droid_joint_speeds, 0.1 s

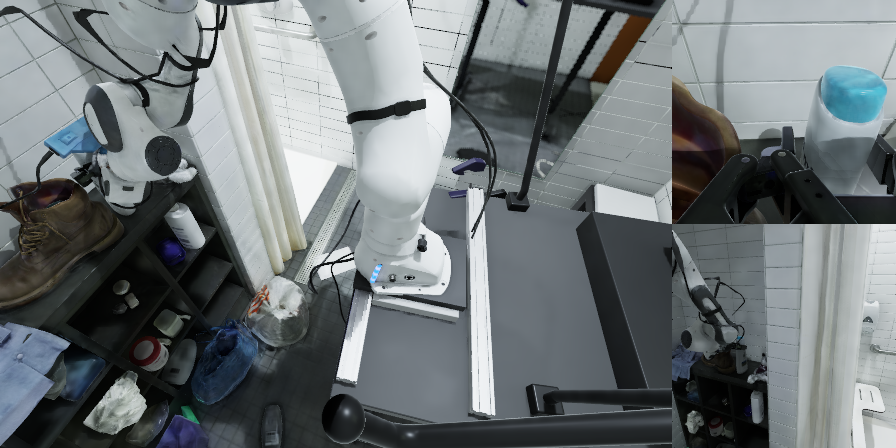R joints -8 26 8 -118 -154 149 -20, 711 -22 447, 88 -21 -43, -23 -97 0, 54. Camera 14 428 997, 14 -59 -80, -97 -23 0

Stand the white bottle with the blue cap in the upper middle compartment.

[0.00, 0.00, 0.00, 0.00, 0.00, 0.00, 0.00, 0.38]
